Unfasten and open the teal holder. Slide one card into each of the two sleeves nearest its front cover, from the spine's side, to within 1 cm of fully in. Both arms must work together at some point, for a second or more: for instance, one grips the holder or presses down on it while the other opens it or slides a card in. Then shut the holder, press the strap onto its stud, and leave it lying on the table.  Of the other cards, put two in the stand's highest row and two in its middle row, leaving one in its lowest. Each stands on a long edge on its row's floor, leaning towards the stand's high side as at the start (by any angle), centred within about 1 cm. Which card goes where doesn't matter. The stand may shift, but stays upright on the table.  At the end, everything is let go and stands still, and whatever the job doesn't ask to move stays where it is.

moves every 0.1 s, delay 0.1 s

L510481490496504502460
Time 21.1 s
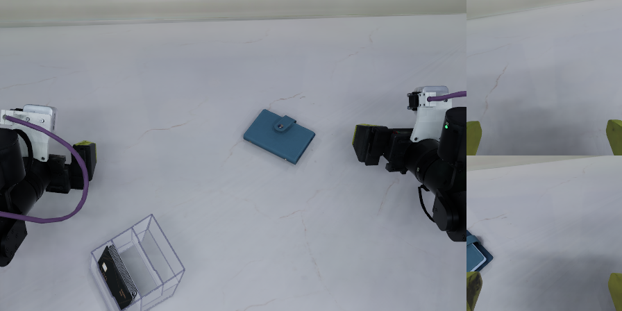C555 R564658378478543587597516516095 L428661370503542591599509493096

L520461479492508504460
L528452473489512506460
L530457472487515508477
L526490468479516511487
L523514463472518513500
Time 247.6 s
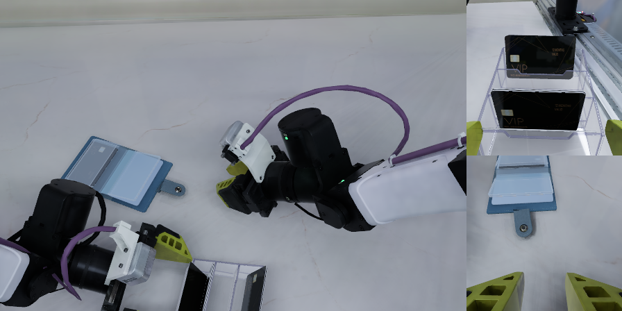C555 R495664355425555537545500590031 L485664307594530485485497401094

L500501503503501500500
L500500504503501500500
L501499504
L501499504
L501499504
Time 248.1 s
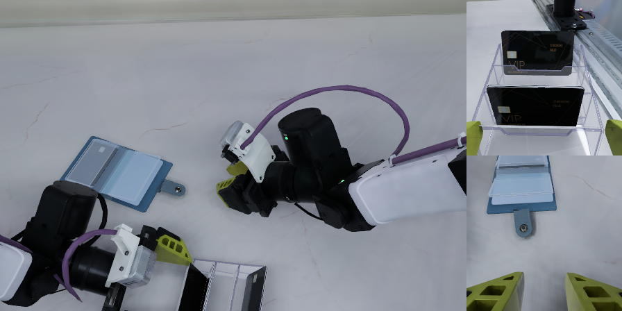C555 R495664355425555537545500590031 L485665307594530484484498401094

L500499503
hold
hold
hold
hold
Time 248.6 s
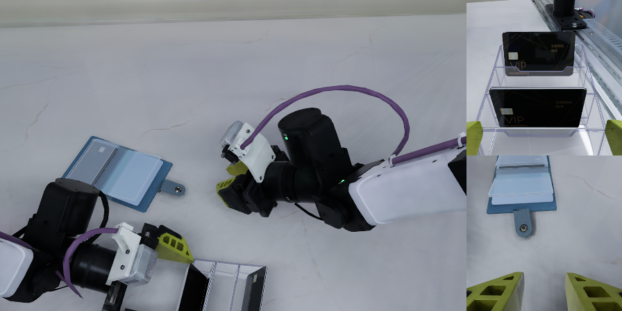C555 R495664355425555537545500590031 L485665307594531484483499401094

hold
L500499501500499500495
L500499500500499500495
L500499500500499500495
L500499500500499500495
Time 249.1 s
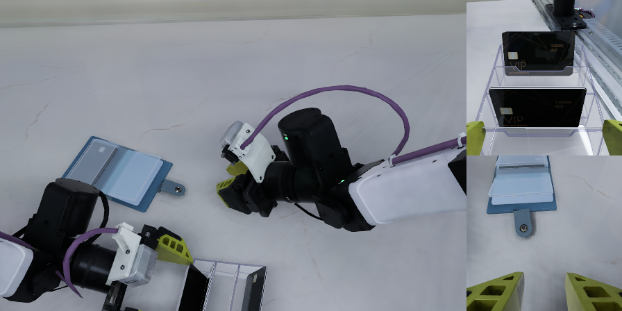C555 R495664355425555537545500590031 L485665307594531484483499401090

L500499501501499500495
L500500501500499500495
L500500501501500500495
L500500500501500500495
L500500500501500500495
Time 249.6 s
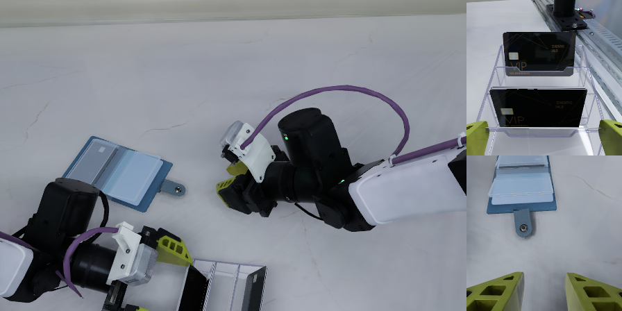C555 R495664355425555537545500590031 L485665308594531484483499401084

L500500500501500500508
hold
hold
hold
L500490500
L500479500
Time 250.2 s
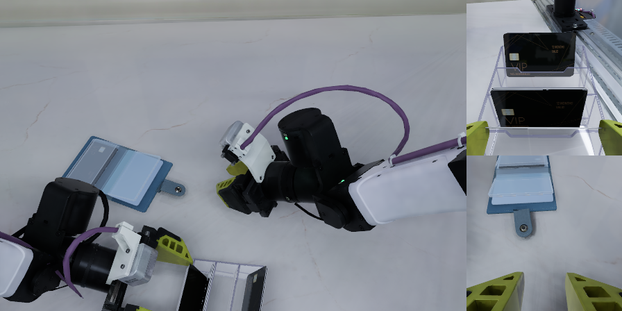C555 R495664355425555537545500590031 L485664308594530484483500401084

L499471499
L499469500497500502500
L499471500495500503500
L499473498493500503500
L494481507496500510500
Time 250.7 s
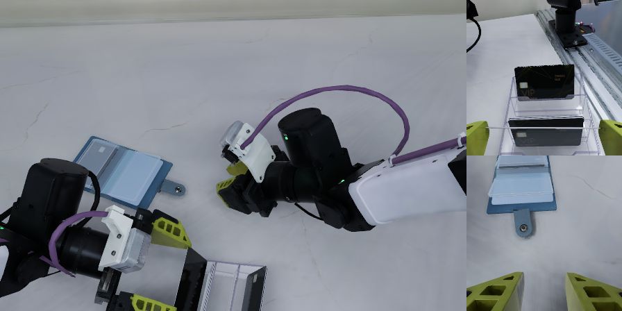C555 R495664355425555537545500590031 L486652309595529486483505402084

L489487517499501517500
L485496524502501523500
L481508520502502528500
L478519513500503531500
L476519513500503531500
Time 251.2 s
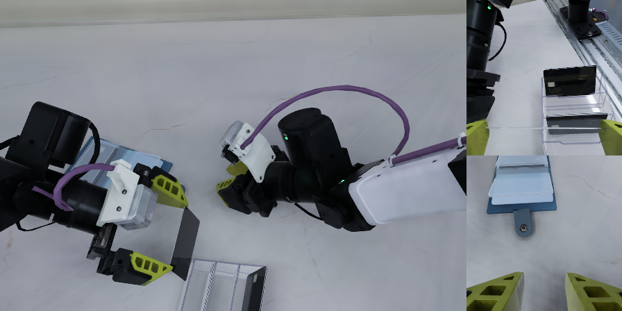C555 R495664355425555537545500590031 L484643319588546489482510402084

L475516517502503531500
L475514519503503531500
L475513519503503531500
L475513519503503531500
L475513518503503531500
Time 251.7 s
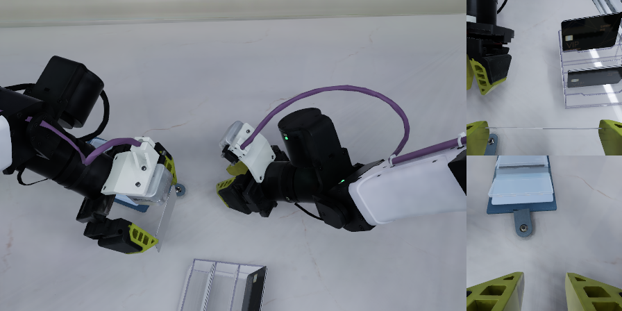C555 R495664355425555537545500590031 L478645329568573494478512403084

L475513518503504531500
L476512518503504531500
L475512519503504531500
L475511519503504531500
L474510519503504532500
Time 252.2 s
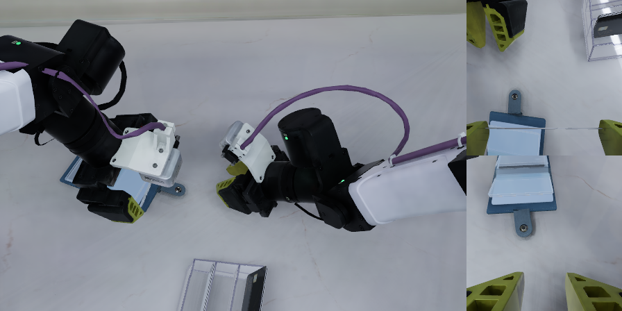C555 R495664355425555537545500590031 L472646340542591501472514405084

L474509520503504532500
L473508520503504532500
L473508520503504533500
L472508520504503533500
L472507521504504533500
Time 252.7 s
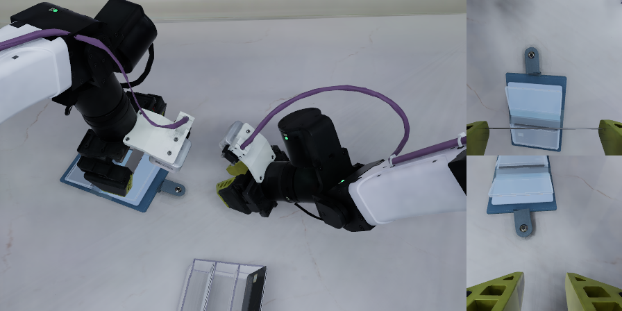C555 R495664355425555537545500590031 L466647352509599511466513407084

L471506521504503534500
L472507521504503534500
L473510518504504534500
L476517512501503526500
L479521509499502519500
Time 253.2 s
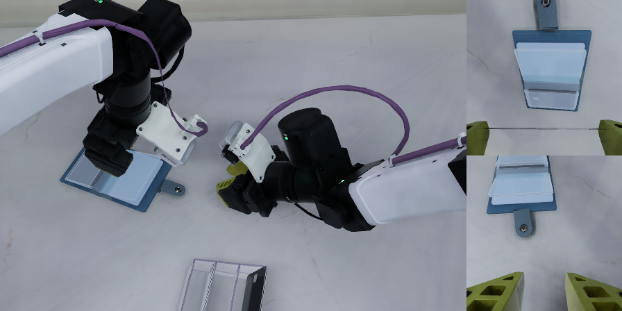C555 R495664355425555537545500590031 L461649360482596519461510409084

L483527507498502513500
L486534505498502510500
L488531502497502509500
L489531503497502508500
L491528504497502507500
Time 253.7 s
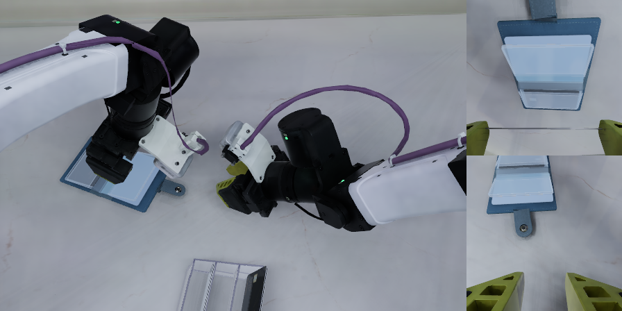C555 R495664355425555537545500590031 L459656362474595520459508409084

L490529503497501507500
L489525502496501507500
L488523501496501507500
L488520501497501507500
L487521499496501507500
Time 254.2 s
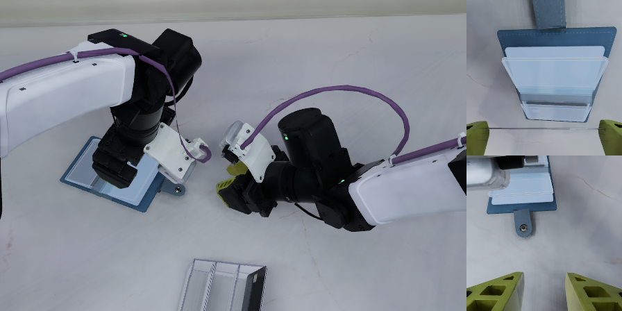C555 R495664355425555537545500590031 L459662363475594521459509409084

L487522499496501508500
L487523499496501508500
L486523499496501508500
L486520498495501508500
L486517499495501507500
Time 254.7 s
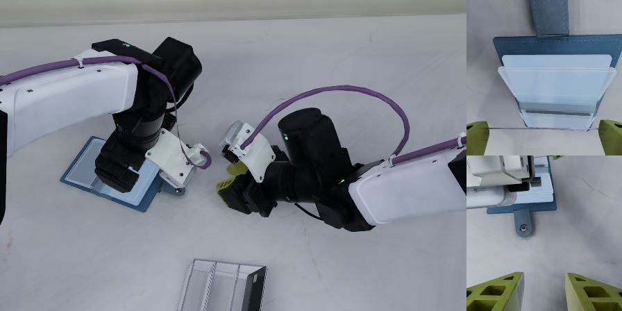C555 R495664355425555537545500590031 L459666364475594521458509410084

L487514498496500507500
L487513498496501507500
L487513496495501507500
L487512496495501508500
L488511496496500507500
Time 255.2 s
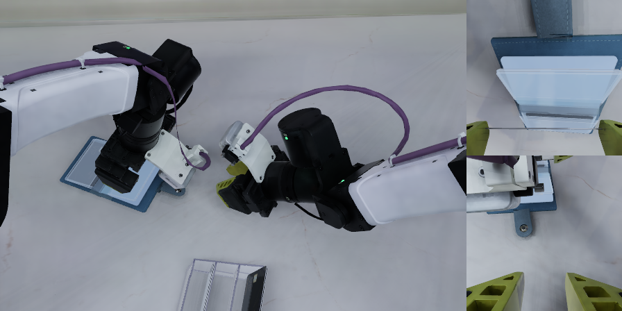C555 R495664355425555537545500590031 L459667365474594521458509410084

L491506496497500505500
L494502496497500504500
L496500496498500502500
L497500497
L499499498
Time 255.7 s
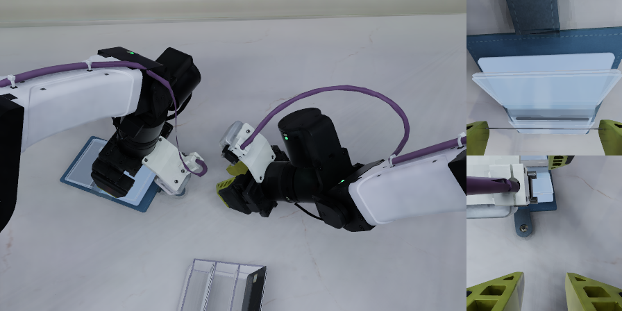C555 R495664355425555537545500590031 L456670364469593518458504410084

hold
hold
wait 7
L501500500501499503500
L502502500503497506500
L502503499504495509500
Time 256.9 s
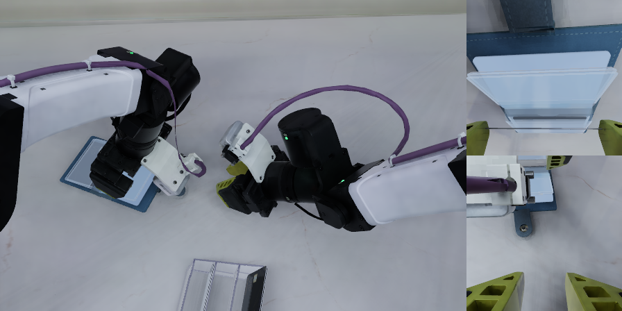C555 R495664355425555537545500590031 L455670363468593518458503409084

L503506499505494511500
L505504500504495508500
L504500503504497505500
L503497505504497502500
L503497505504498501500
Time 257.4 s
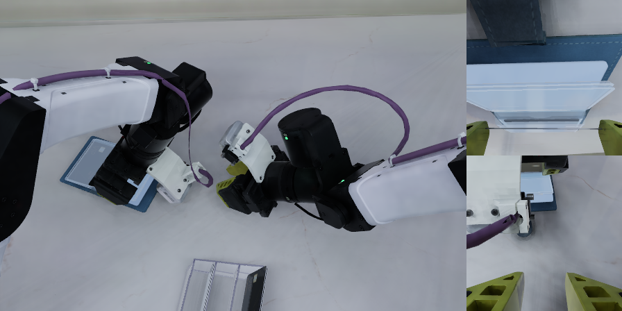C555 R495664355425555537545500590031 L455672362459589518461500408084

L504497504503498501500
L504497504503499501500
L505498504
L504501501
L502502500
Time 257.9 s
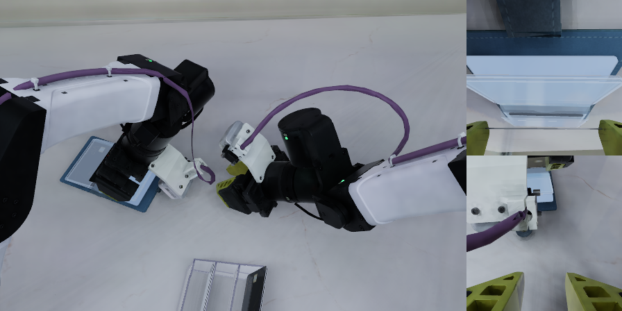C555 R495664355425555537545500590031 L455671363458588520462503407084

hold
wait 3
L501502500
L501504499
L502505499499500500500
L502506500
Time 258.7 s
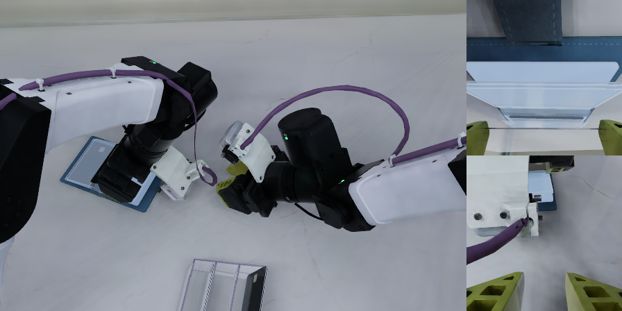C555 R495664355425555537545500590031 L456671363457588520462502407084

L502507500499499500500
L501506501
L501505501499499500500
L501505501
L501503502
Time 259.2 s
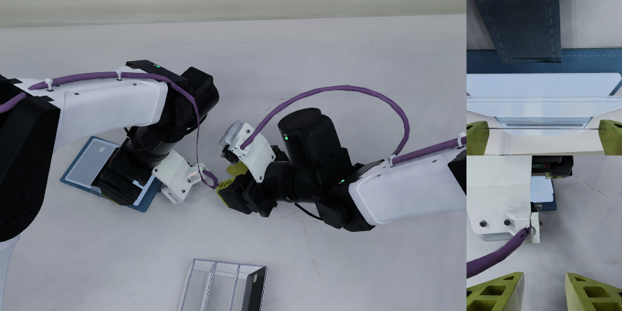C555 R495664355425555537545500590031 L456674363456588518463500407084

L500502501
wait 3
L499502501
L497502502
L496503502
L496503502
L495504503
L493504504
L493504504
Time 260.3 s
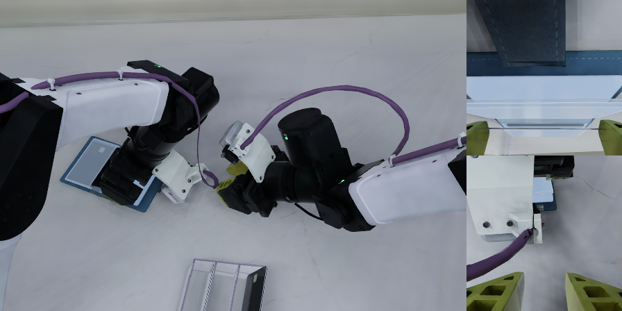C555 R495664355425555537545500590031 L455674363455588518463500407084

L493503503
L494503503500501501500
L494502502501501503500
L493501503502501506500
L493501503503501508500
L493500502503501509500
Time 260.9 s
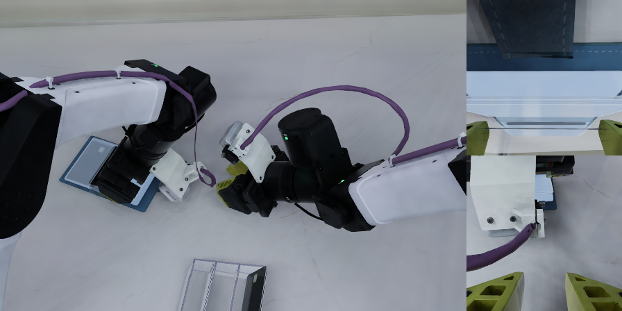C555 R495664355425555537545500590031 L454674364454587518464500407084

L493499502503500507500
L493498503503500505500
L491497504502500503500
L488498505
L486499505
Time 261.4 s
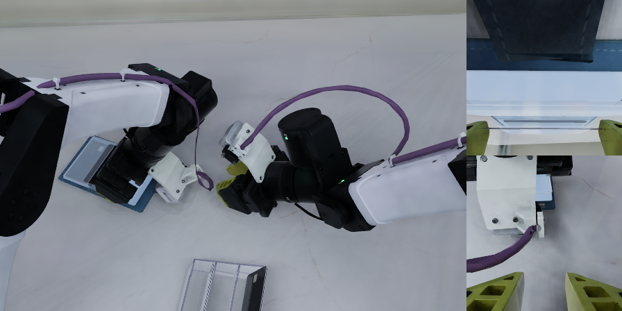C555 R495664355425555537545500590031 L452675365449584520464500407084

L485499506501501500500
L483499507
L486498505
L488496505
L489496504
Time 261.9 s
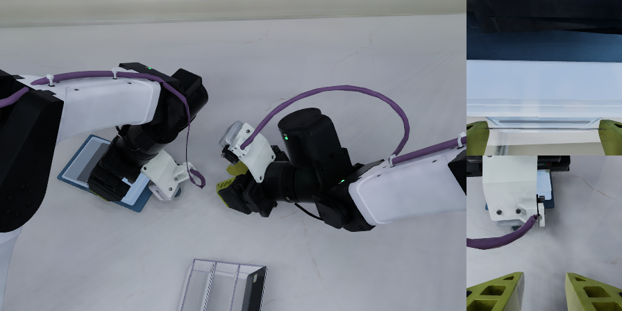C555 R495664355425555537545500590031 L449676366448584519465499407084

L488496504501501499500
L486496505
L483496506500501498500
L483496505
L486496504
